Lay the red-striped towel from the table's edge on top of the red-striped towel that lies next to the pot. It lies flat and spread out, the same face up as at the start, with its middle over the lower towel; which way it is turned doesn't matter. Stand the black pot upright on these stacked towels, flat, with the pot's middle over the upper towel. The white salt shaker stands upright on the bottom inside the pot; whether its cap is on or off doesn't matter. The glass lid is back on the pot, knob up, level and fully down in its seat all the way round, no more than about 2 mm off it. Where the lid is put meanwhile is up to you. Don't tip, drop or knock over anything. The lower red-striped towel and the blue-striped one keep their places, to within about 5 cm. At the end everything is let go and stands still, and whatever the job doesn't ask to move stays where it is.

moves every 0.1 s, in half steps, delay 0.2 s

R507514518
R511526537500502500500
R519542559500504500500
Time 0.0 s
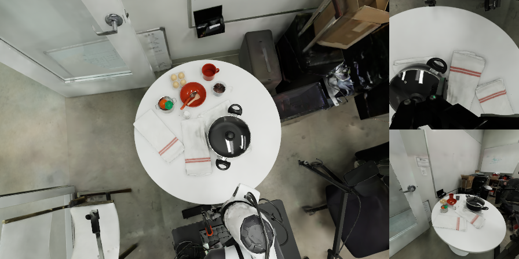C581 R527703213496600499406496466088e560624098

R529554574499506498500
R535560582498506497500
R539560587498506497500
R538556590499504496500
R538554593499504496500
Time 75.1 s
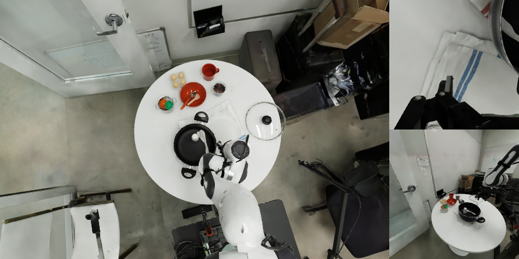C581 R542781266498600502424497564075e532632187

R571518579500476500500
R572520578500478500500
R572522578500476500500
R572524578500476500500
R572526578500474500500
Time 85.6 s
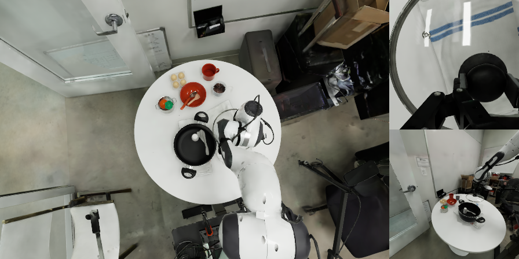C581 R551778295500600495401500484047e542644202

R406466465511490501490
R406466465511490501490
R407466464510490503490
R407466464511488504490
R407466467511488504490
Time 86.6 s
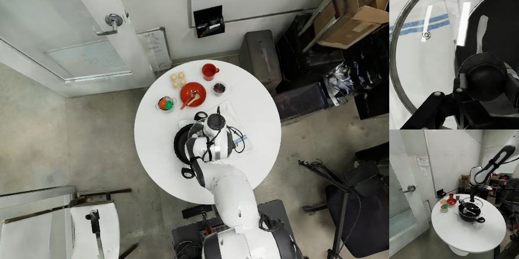C581 R516778282501600495404500472047e531639195

R452466485511494504490
R453466486511494504490
R454466488511494504490
R458466490511494504490
R465466492511496504490
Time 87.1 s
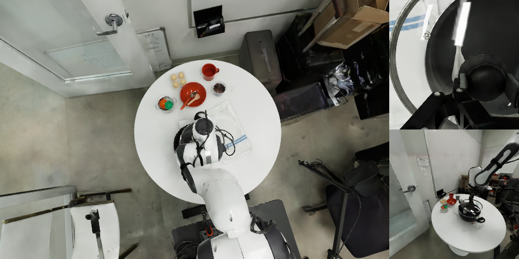C581 R507779278502600495405500469047e527638193

R471466492511496504490
R474466493511496504490
R474466493509496505490
R472466494509496505490
R476466496509498505490
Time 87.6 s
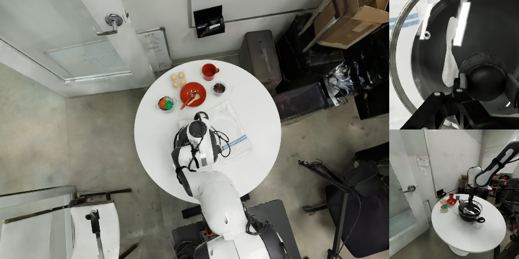C581 R502779277502600495406501467047e526638192

R480466498509498505490
R486466498509498505490
R488466502509498505490
R490466500511498504490
R490466500511498504490
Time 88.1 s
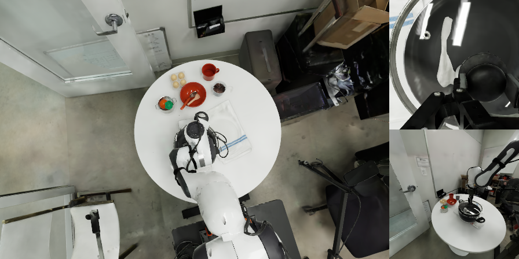C581 R500779276502600495406500467047e525638192

R492468499508498504490
R495476497
R499486498
hold
R502506503
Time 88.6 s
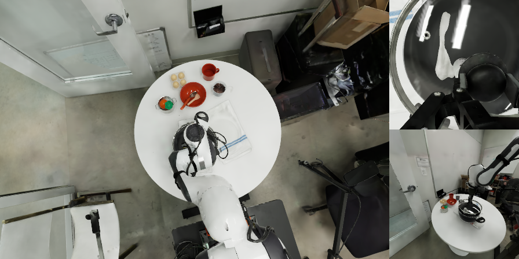C581 R499774276500600499406500466047e526635190

R502508503
R501508504
R499506506
R498506507
R498506507
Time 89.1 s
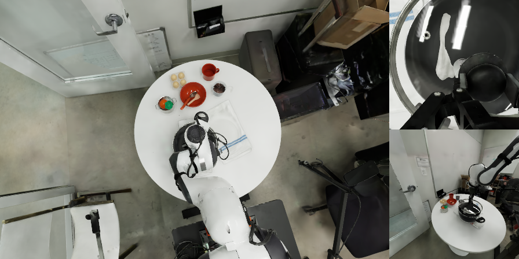C581 R499774275500600500406500466047e527634189

R498506507
R498506507
R498504507
R498502507
R498500504
hold
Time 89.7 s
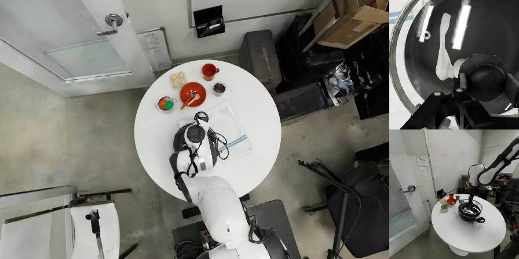C581 R499775276500600500406500466047e527635189

hold
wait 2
R498514501501500502490
R497528505504500502490
R495540509507500502490
R493546511508500504490
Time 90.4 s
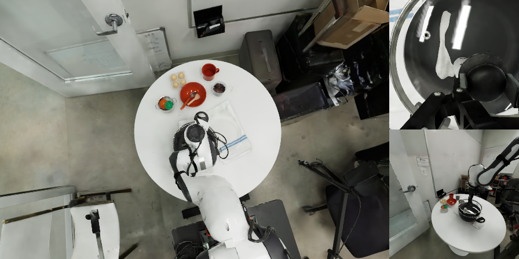C581 R499775277500600500406500466047e526636190

R495542507505500503490
R497532505
R498524501
R498516501
R499512498
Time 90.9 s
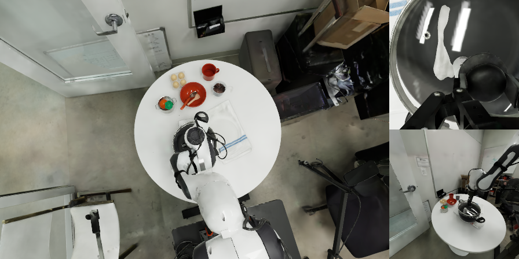C581 R498783278499600503406500465047e525639193

R501510494
R503510490
R503510488
R503512488498500501490
R503514488497500500490
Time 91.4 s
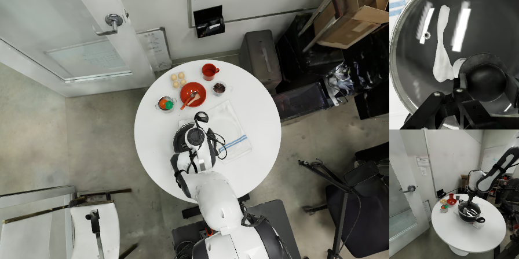C581 R498785277499600503406500465047e525640194

R503514490494500499490
R502516493493502498490
R501514494493502498490
R501512494494502499490
R502508493494502499490
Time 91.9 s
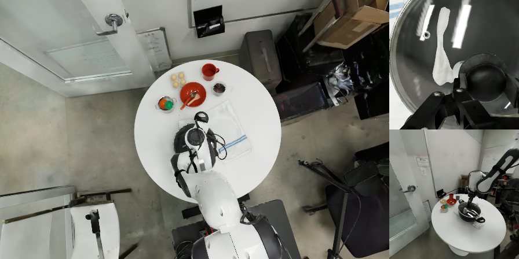C581 R499786277500600502406501465047e525641195

R502508493
R502508493
R502508493
R502508493
R502508493
R502508493
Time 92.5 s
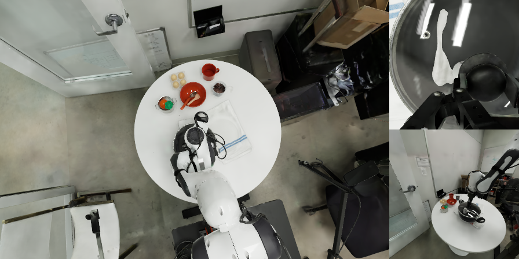C581 R498786277500600501406500465047e524641195

R502508493
R502508493
R502508493
R502506493
R502506493499498498529
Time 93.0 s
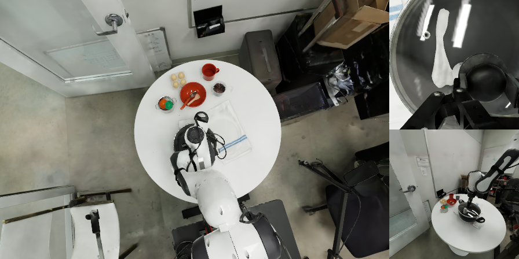C581 R498787277500600500406500466047e524642196

R502506493499498498529
R502506493499498498529
R500502500500498500520
R498494504503498500511
R496488508
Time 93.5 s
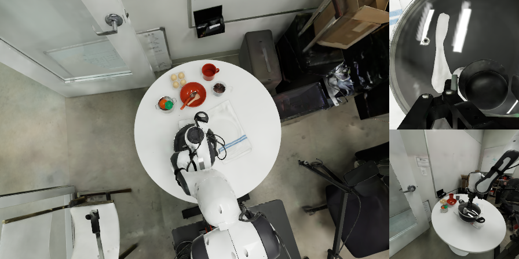C581 R499789275500600498406500467069e524642196

R496488508
R498488507
R501490504
R504492502
R503496500
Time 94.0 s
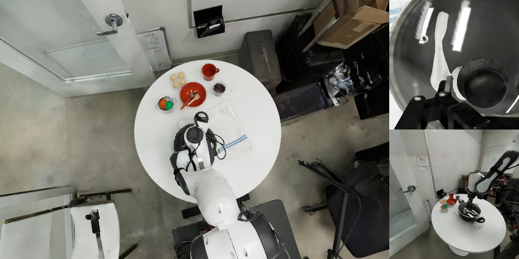C581 R498788276500600499406500466075e524643196

hold
R500478497
R500458497
R501420494
R504390486
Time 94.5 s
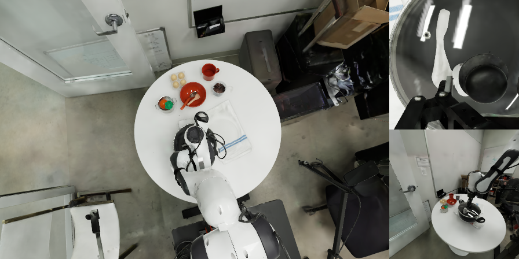C581 R498786277500600500406500466075e525640194

R515374458
R525370432
R537382402
R546396381495500497500
R551408375496500495500
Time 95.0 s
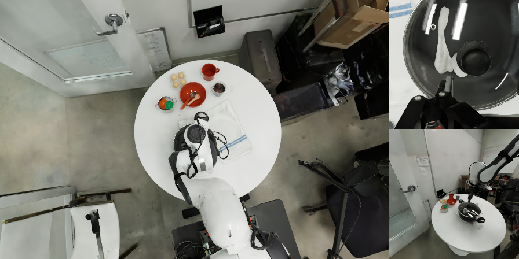C581 R498768276498600502406499466075e528632185

R553416374496500495500
R546428391
R539440410
R528460439498502494500
R520478464498502494500
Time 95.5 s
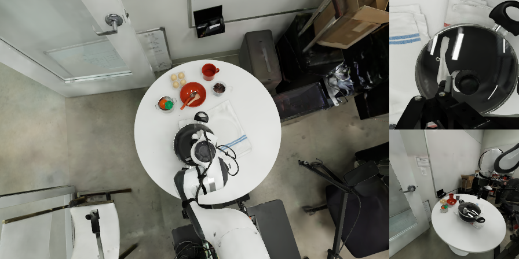C581 R505753258498600500406498465075e537619167

R513490482498504494500
R511496491498504494500
R510498497498504494500
R509496498499504493500
R507496499499502496500
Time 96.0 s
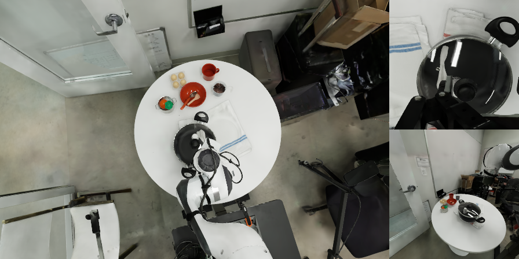C581 R507750252498600500406498465075e540616160

R506496501
R503496500
R501496502
hold
hold
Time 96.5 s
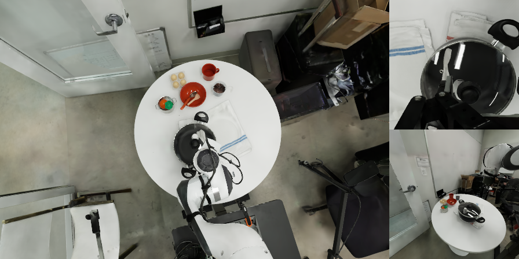C581 R508749251500600500406500466075e540616160

hold
hold
hold
hold
hold
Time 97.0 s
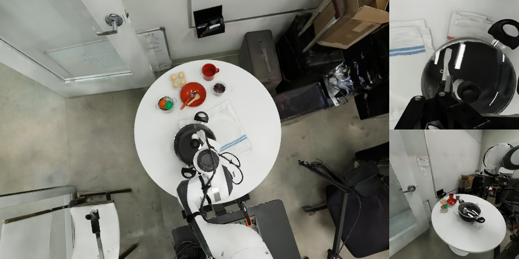C581 R508749251500600500406500466075e540616160

hold
hold
hold
hold
hold
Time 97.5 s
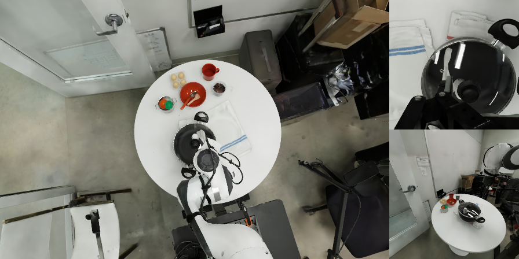C581 R508749251500600500406500466075e540616160

hold
hold
hold
hold
hold
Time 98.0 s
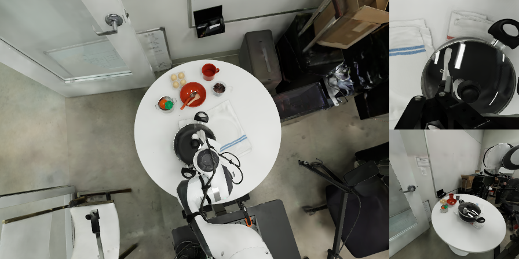C581 R508749251500600500406500466075e540616160

done
